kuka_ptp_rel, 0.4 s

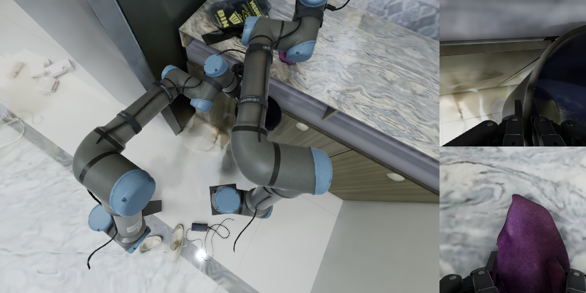R joints -106 -105 -69 -68 79 19, 629 -645 889, 38 -32 -87, -63 -78 0, 56. L joints -131 -122 -66 -57 74 -1, 478 -410 724, 10 -47 -88, -71 -65 26, 8. Camera 26 -224 1426, 29 -6 -95, -12 -99 3

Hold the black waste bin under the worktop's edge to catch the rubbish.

R: PTP_REL {A1 0.61, A2 2.94, A3 -3.47, A4 0.16, A5 0.18, A6 0.82}
R: GRIP(18.7)
L: GRIP(0.0)
